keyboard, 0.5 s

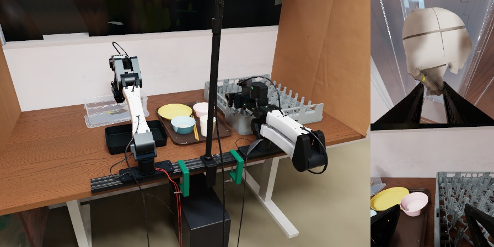R 238 509 1200, -37 7 92, 93 1 37, 91. L -349 600 1315, -20 96 21, 39 28 -88, 25. Camera 688, 0 49 87, 100 0 0

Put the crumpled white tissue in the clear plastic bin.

L> d1 f1 s1 x5
